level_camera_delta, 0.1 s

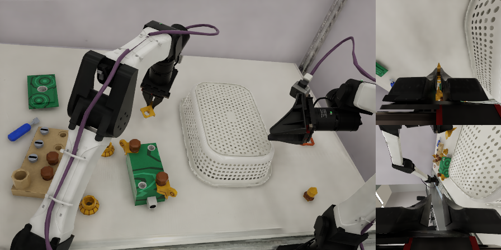R 312 543 543, -96 26 8, 27 94 22, 31. L 24 653 700, 1 94 33, 96 9 -26, 8. Camera 731, 14 71 69, 98 -19 0

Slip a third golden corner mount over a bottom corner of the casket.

R500500500500500500501 L532480411467527506492
